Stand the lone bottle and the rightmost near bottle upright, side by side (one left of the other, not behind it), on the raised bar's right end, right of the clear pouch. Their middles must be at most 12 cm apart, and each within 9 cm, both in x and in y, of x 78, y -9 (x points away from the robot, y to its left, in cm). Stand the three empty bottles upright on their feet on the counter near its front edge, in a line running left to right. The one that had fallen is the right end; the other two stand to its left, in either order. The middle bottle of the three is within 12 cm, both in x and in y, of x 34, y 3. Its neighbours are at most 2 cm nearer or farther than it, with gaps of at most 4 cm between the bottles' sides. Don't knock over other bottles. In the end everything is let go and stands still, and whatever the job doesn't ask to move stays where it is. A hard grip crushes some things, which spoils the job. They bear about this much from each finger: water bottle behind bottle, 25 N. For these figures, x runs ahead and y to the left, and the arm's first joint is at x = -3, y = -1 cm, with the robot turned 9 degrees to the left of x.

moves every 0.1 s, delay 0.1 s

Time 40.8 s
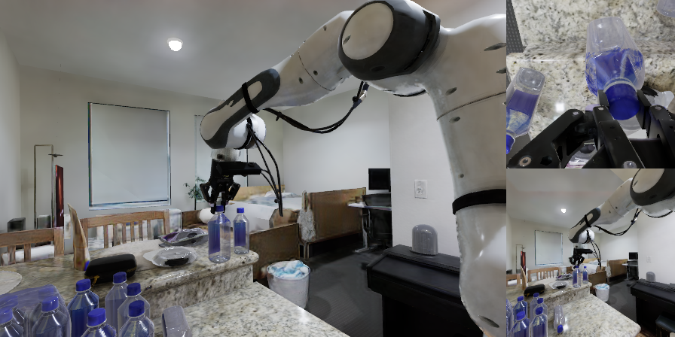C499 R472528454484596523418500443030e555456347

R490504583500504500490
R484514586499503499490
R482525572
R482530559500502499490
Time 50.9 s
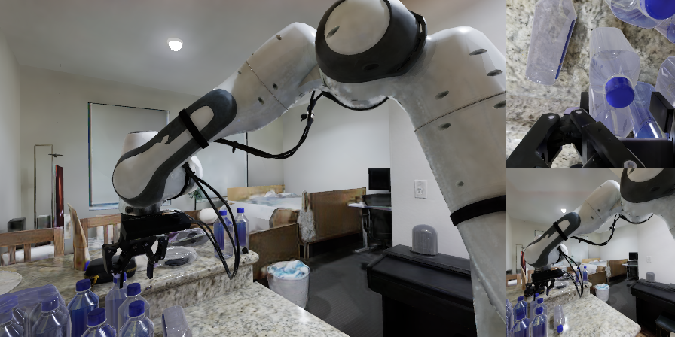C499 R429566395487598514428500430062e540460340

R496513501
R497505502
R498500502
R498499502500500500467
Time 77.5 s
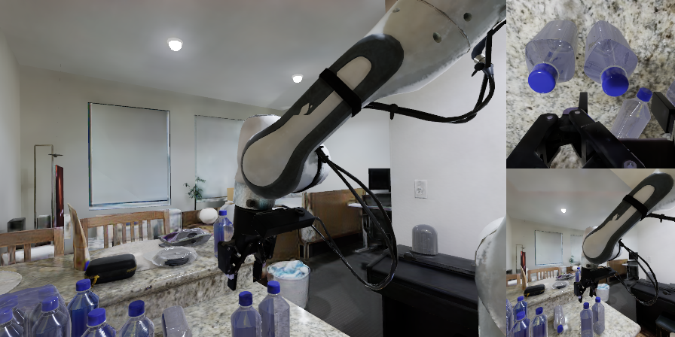C499 R492556383486598515423499436070e585447308

R424522535493514502507
R417538541492515502512
R413545545492516502506
R420551544494515503508
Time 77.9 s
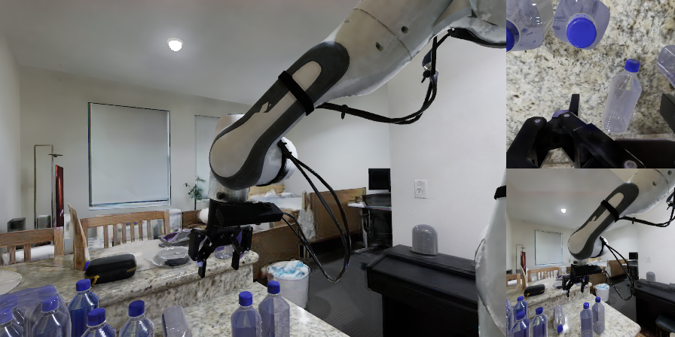C499 R474559391486598512416494446084e572447319

R428554540495513503500
R444553532497509502500
R458550525499506502500
R472536517500504501500
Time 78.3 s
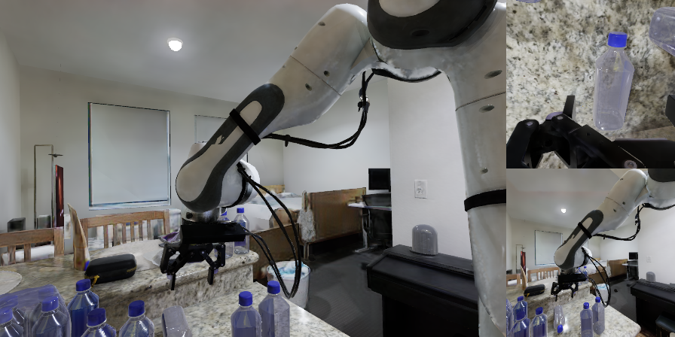C499 R459573399486599508412491454087e555452334

R481522512501503501500
R486511508502503501500
R489505507502503502500
R491505506502502502500
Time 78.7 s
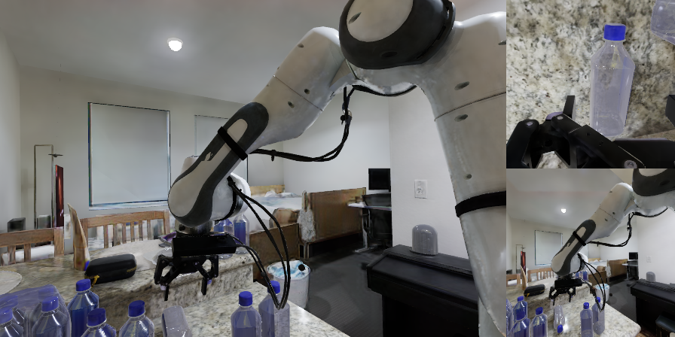C499 R456577401486599507411490455087e550454339

R492506505502502501500
R493507504
R495507503
R496505502
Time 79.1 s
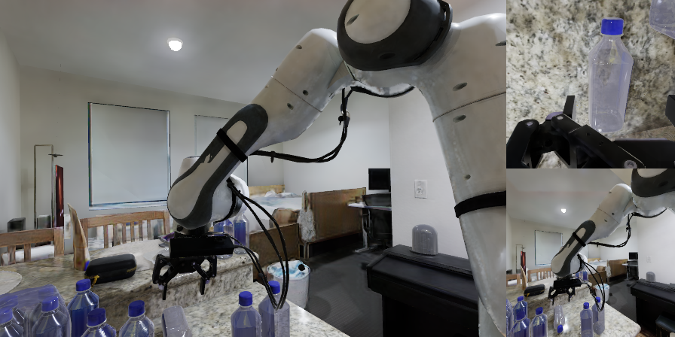C499 R455578402485599509410491457087e550455340

R499503502
R500500501
R501498500
R501498500
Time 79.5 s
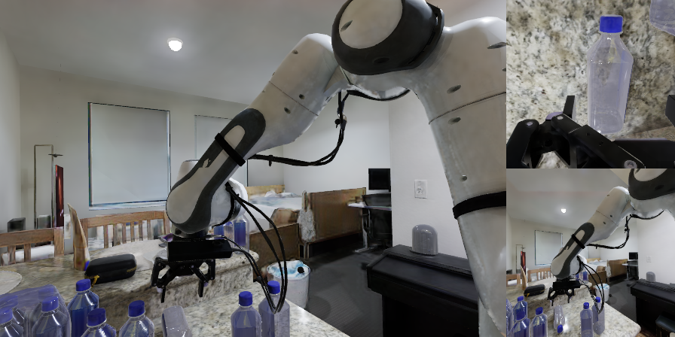C499 R454579403485598509410490457087e549456340

R501498499
R502499499
R502499499
R502499499
R502499499
R502499499
R502499499
R502499499
R502499499
R502499499
R502499499
R502499499
R501507500
R499515501
R497529504
R494541506500501500500
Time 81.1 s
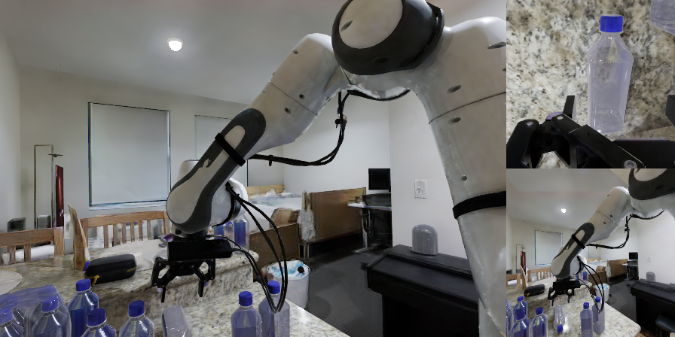C499 R454580402486599509410491457087e548456341

R491548508
R489552509
R488550510
R487547511
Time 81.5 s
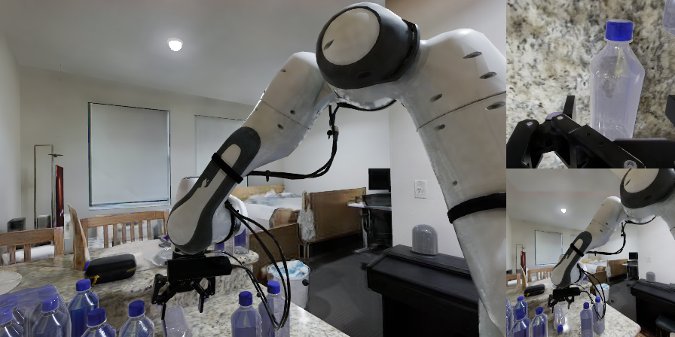C499 R454592403486599508410491457087e543460346

R485543512
R485540512
R486530510
R488520509
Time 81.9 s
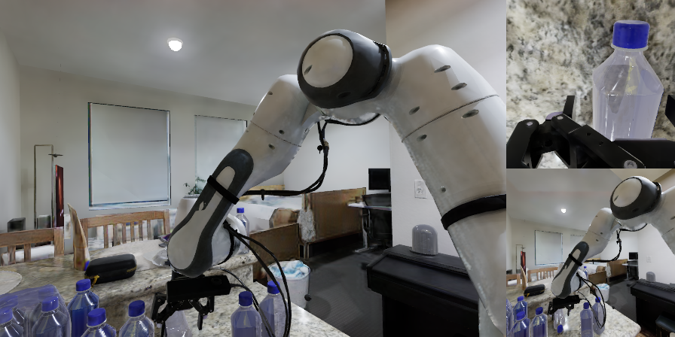C499 R453602404486599508410490457087e539465350

R490512507
R491507507
R492506506501501501460
R493506506501501501460
